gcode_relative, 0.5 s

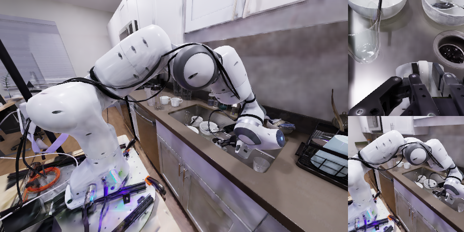R 625 -137 -92, 16 74 -65, 98 -22 -1, 25. Camera 29 -416 412, 53 72 -45, 80 -60 -1

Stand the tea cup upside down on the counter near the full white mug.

G91 G1 X-0.4 Y1.2 Z1.1 A0.3 B-0.1 C0.0 S0.3
